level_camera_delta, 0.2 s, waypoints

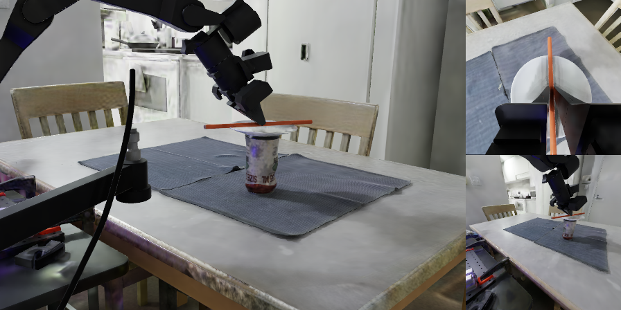R 54 166 945, 56 80 20, 33 0 -94, 5. Camera 318, 0 25 97, 100 -1 0

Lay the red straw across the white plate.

R500500500500500501525
